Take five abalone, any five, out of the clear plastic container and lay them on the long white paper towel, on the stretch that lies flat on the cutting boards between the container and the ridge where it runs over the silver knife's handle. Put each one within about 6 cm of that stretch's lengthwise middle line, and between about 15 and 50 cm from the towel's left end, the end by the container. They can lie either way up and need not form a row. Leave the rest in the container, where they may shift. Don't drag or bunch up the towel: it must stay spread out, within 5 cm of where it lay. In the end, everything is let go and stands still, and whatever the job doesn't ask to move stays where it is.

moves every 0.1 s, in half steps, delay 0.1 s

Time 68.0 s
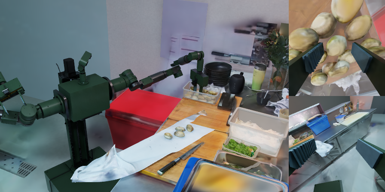C528 R345686562558538428419528449086e239707593 L595750725500600500455500589058e558722785 E548529

L500504500
L500504500
L500504500
L500504500
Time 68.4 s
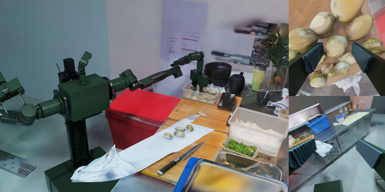C528 R345686562558538428419528449086e239707593 L595751725500600500455500589058e558722785 E548529

L500504500
L500504500
L500506500
L500506500
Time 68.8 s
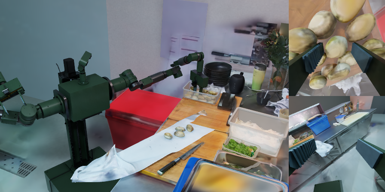C528 R345686562558538428419528449086e239707593 L595752725500600500455500590058e558723785 E548529

L500504500
L500504500
L500504500
L500504500
